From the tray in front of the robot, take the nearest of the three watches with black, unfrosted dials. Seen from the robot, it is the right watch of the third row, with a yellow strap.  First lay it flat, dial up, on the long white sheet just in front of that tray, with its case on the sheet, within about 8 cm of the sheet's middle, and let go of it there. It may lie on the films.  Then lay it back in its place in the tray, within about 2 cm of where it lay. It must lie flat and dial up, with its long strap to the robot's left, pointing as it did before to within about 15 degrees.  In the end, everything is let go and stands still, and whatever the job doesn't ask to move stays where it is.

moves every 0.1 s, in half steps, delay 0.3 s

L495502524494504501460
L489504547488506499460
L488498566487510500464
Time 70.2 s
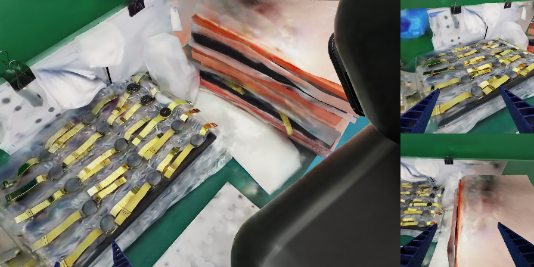C560 R556570376436558551561498579104e653537305 L441632264465525590593500536103e495571159

L487500570486512502483
L487500573487512500493
L492498544493506500500
L496498545492508501500
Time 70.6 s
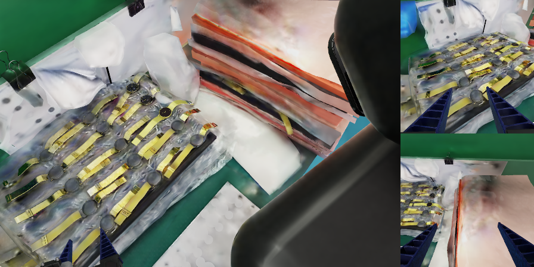C560 R556570376436558551561498579104e653537305 L438633275470535589595503531054e485574161

L495506559486510499500
L496500575484512501500
L499500547490508500500
L504500548490508500500
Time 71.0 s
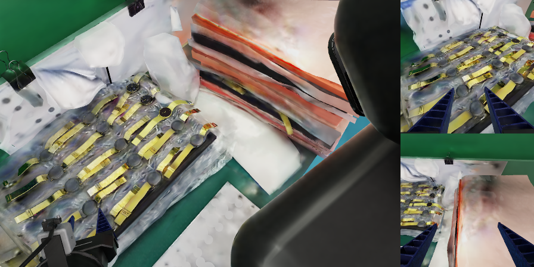C560 R556570376436558551561498579104e653537305 L436634286476543587597505525053e470576167

L504510561483510500500
L502502574483512502500
L501500546490508503500
L505502546492508501500
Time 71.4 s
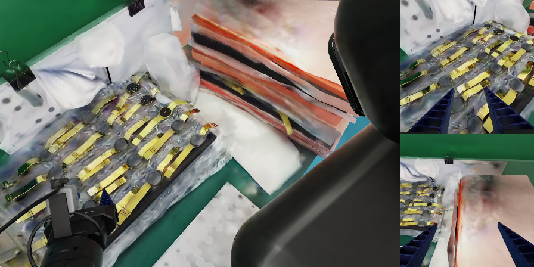C560 R556570376436558551561498579104e653537305 L436635296481551584598506519053e456576175

L511512558484510498500
L511504571482512501500
L505500546489508502500
L512500547489508502500
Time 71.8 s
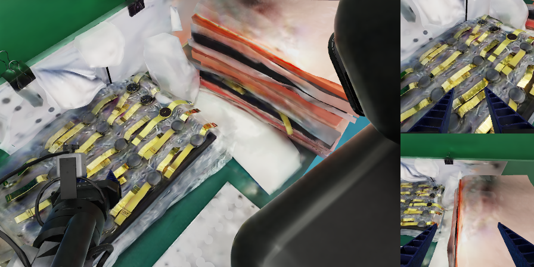C560 R556570376436558551561498579104e653537305 L438637309487561579599507510053e442575191

L521510556480512500500
L523502565483514500500
L523506562482512501500
L529508562480512500500
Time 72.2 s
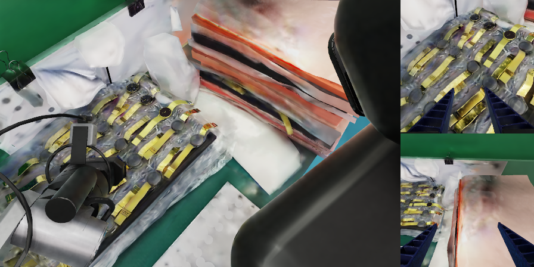C560 R556570376436558551561498579104e653537305 L441638320493570571600508502053e435578208

L530504560482512501500
L529506557482512501500
L537510558480512500500
L537508558480512500500
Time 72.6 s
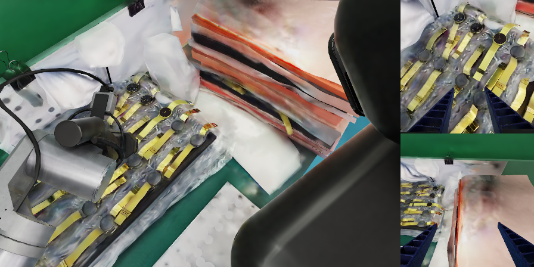C560 R556570376436558551561498579104e653537305 L447640332499580561599508491053e434583229

L540508553480512500500
L541510551480510500500
L542510547480510500500
L526504532487506500500
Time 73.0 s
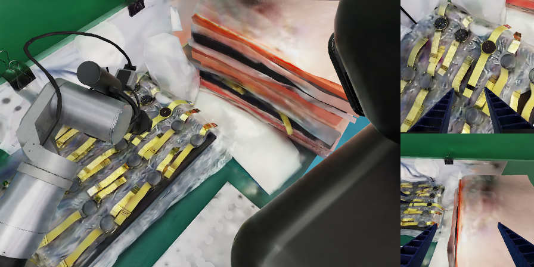C560 R556570376436558551561498579104e653537305 L455642343504587549598506482053e437584247

L521504526490506500500
L522508521490506500500
L526504522493504500500
L517504518492504501500
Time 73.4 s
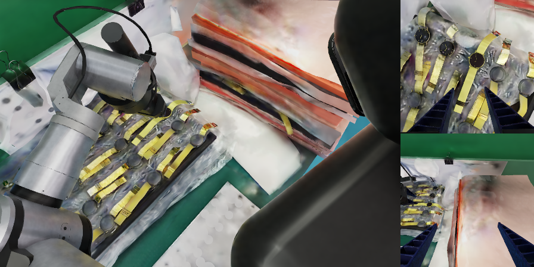C560 R556570376436558551561498579104e653537305 L463644351507592539597503474053e444583263

L515504514493504500500
L512504511496502499500
L507504508494502501500
L508502506
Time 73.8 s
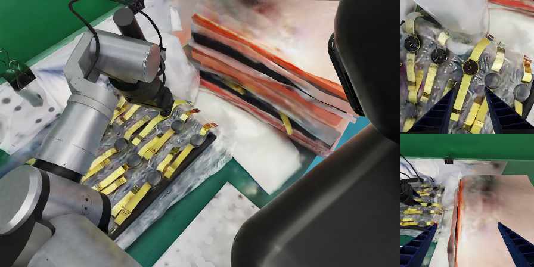C560 R556570376436558551561498579104e653537305 L468645355509594532595501470053e450581272

L507500508
L508502506497502500500
L510502507496502499500
L506502505
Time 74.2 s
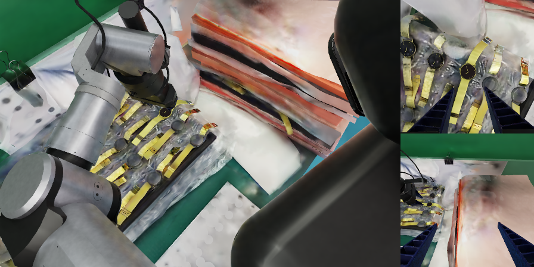C560 R556570376436558551561498579104e653537305 L469645357509595530595500470053e453580275

hold
hold
hold
hold
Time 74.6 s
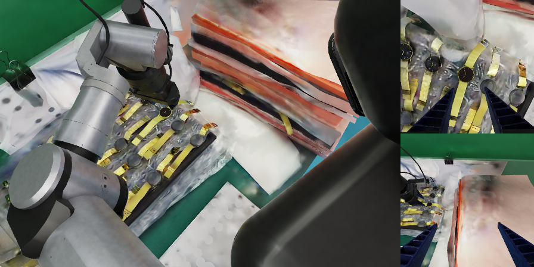C560 R556570376436558551561498579104e653537305 L470645358510595528595500469053e455580277

L498522509499498502500
L498540516499494502500
L498542516500492500500
L496534512500492500500
L497528508
L498524503
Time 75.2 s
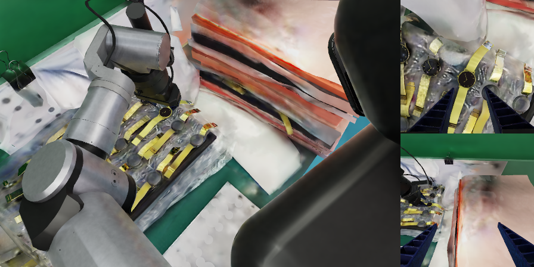C560 R556570376436558551561498579104e653537305 L471651361509596528596500472053e458582279

L497520500
L498516499
L500514500
L498514499
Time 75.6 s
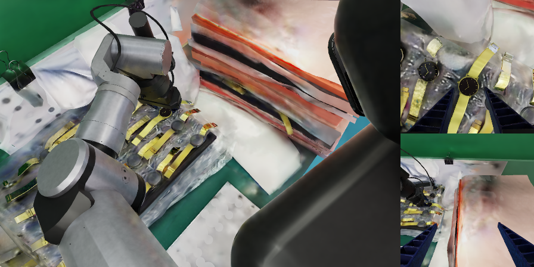C560 R556570376436558551561498579104e653537305 L470656362508596528596500474053e460584280

L498514499
L497514500
L500510500
L500504500
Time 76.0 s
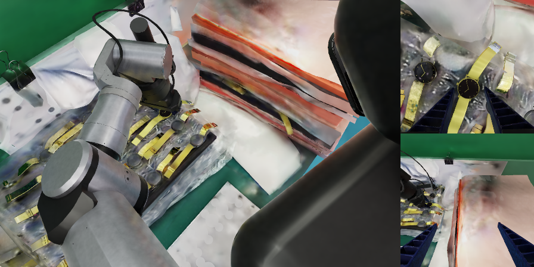C560 R556570376436558551561498579104e653537305 L470659362508596528596500474053e461585280

hold
hold
hold
hold
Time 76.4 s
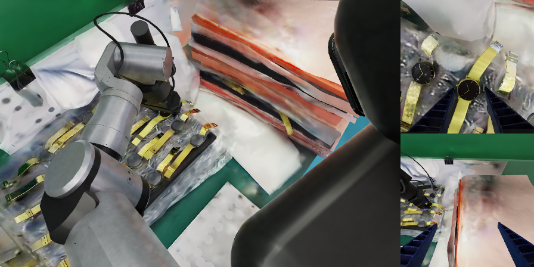C560 R556570376436558551561498579104e653537305 L470660362508596528596500474053e461585280

L499502502500498500472
L500502500500498500472
L500500500500500500485
L498500499500500500487
L498500499500500500487
L500500500500500500487
